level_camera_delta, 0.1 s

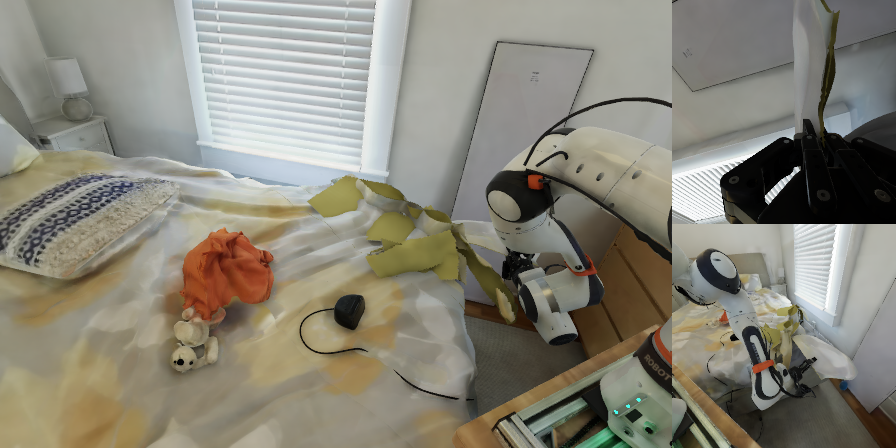R 594 697 917, -1 -6 100, -33 94 5, 7. Camera 712, 2 56 83, 100 -4 0

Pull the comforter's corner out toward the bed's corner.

R502472508502497508493
